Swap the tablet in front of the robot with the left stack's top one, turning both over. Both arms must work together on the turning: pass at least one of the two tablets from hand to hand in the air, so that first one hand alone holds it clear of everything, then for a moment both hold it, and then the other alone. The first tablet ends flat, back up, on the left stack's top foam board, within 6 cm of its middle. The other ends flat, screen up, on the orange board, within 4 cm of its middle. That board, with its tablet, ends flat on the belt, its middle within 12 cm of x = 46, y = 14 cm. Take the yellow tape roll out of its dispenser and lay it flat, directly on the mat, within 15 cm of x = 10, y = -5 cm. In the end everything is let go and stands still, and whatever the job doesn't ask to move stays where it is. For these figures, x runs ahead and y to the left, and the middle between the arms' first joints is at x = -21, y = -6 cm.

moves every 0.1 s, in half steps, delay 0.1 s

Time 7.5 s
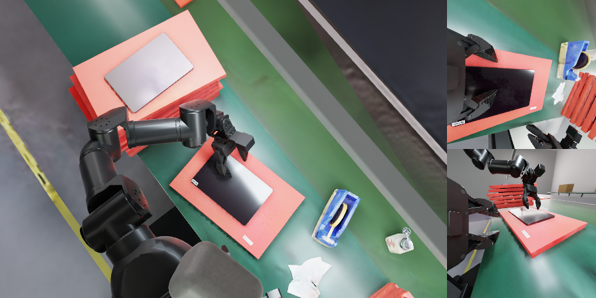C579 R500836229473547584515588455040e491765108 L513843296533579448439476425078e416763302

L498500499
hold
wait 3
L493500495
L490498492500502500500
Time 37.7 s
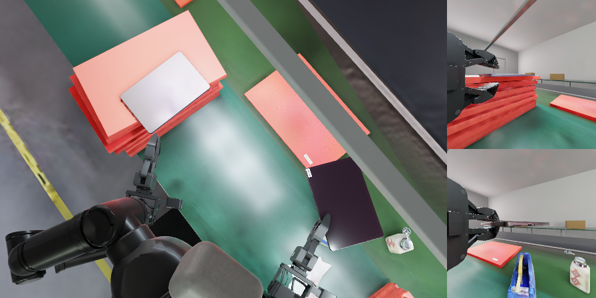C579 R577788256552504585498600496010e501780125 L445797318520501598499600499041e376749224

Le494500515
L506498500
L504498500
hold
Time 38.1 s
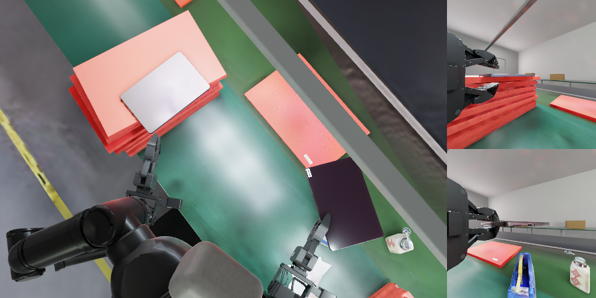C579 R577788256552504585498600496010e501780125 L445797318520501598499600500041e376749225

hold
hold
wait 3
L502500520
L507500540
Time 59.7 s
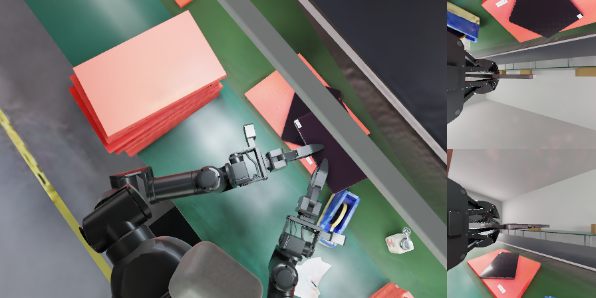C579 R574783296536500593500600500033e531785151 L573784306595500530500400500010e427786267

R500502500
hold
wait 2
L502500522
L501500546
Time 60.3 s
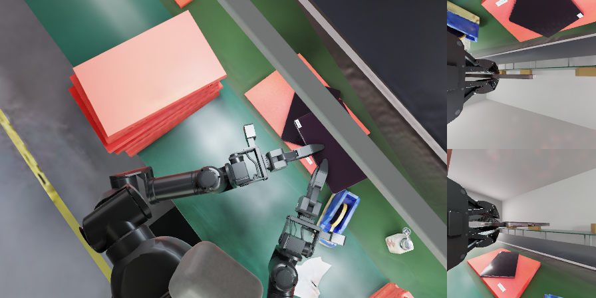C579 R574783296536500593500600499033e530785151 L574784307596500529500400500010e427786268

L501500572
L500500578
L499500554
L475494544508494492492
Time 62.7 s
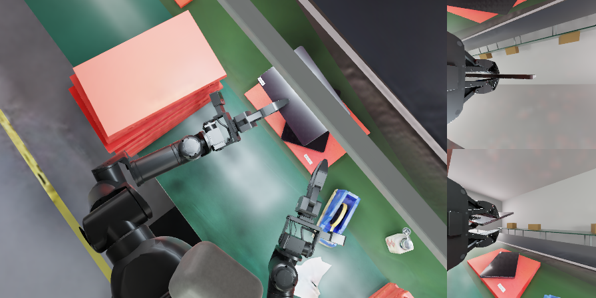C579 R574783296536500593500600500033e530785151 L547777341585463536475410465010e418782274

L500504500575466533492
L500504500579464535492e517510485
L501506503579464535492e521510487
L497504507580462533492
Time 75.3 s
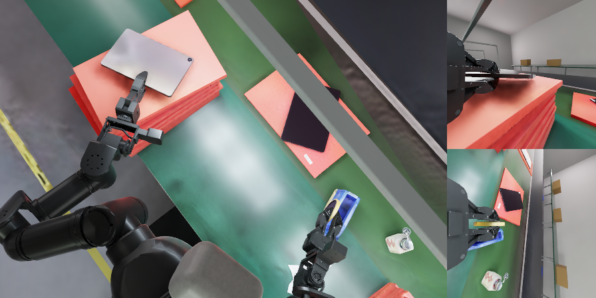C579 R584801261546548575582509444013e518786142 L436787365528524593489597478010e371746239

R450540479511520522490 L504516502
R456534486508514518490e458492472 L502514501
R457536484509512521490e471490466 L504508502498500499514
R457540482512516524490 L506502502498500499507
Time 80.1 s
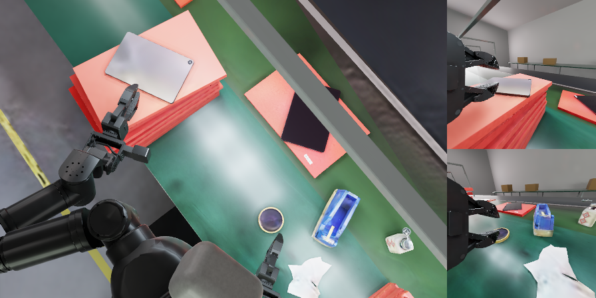C579 R545827239535552578479586453035e491768111 L432778350533528590491596473036e365719232

R500502496
R502504496
R501504498
R501504498
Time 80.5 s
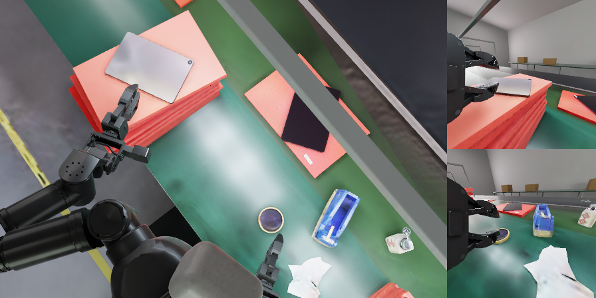C579 R545826239535552578479586453035e491768111 L432778350533528590491596473036e365718232

hold
hold
hold
hold
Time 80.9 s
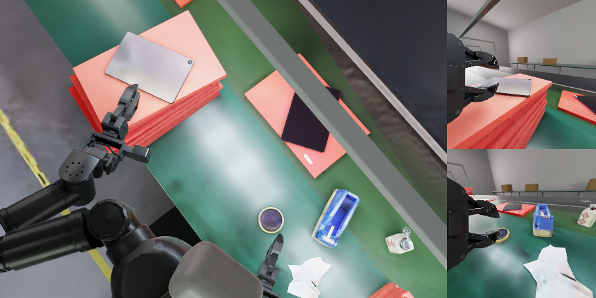C579 R545827239535552578479585452035e491768111 L432778350533528590491596473036e365718232

hold
hold
hold
hold
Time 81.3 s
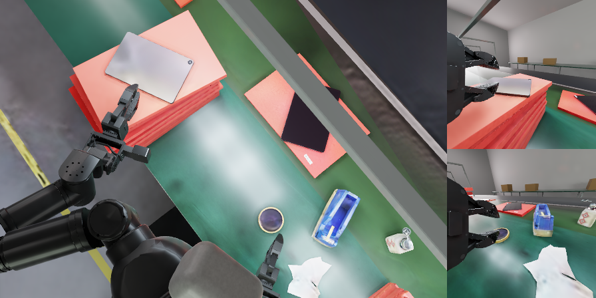C579 R545827239535552578479585452035e491768111 L432778350533528590491596473036e365718233

hold
hold
hold
hold
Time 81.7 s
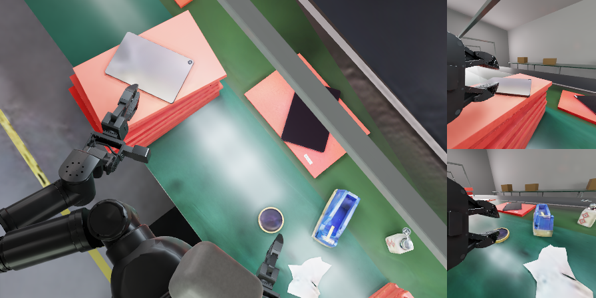C579 R545827239535552578479585452035e491768111 L432778350533528590491596473036e365718233

done
